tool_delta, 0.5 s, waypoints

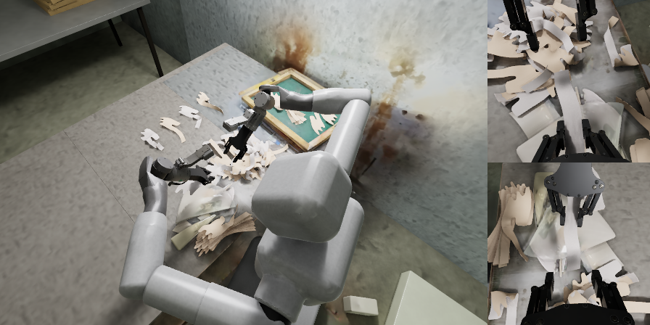R -53 818 566, -53 70 -49, -69 -1 73, 50. L -135 860 496, 54 76 37, 57 0 -82, 23. Camera 1023, 0 84 55, 100 0 0

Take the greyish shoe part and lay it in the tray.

R497504562499500501501 L500500500501500499478
